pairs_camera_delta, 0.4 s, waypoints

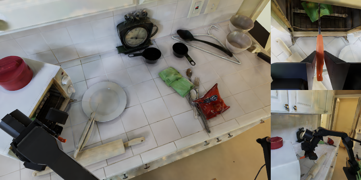R -296 164 620, -30 16 94, 32 -91 26, 13. Camera 773, 0 -49 -87

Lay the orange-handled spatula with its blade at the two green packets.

position x=+29 y=+1 z=+1 rotation rx=+0.0 ry=+0.0 rz=-0.2 grip=-13
